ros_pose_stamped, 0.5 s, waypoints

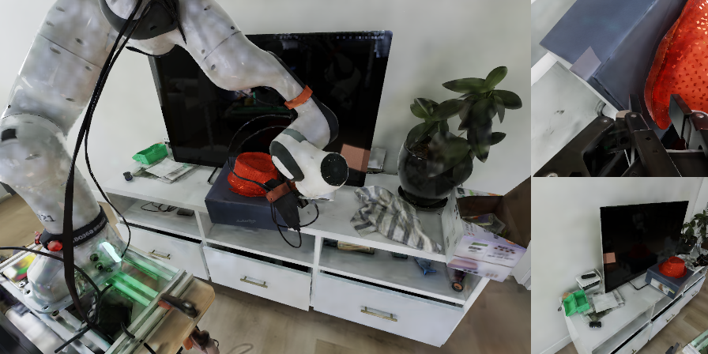R 445 -333 385, 47 57 -67, 18 68 71, 31. Camera -174 -631 906, 71 42 -56, 48 -88 -5
pose: {position: {x: 0.4445, y: -0.3335, z: 0.3853}, orientation: {x: 0.180, y: 0.895, z: 0.359, w: 0.192}}
gripper: {position: 0.0314}

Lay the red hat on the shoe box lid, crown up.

pose: {position: {x: 0.4192, y: -0.3772, z: 0.4139}, orientation: {x: 0.183, y: 0.894, z: 0.361, w: 0.190}}
gripper: {position: 0.0483}
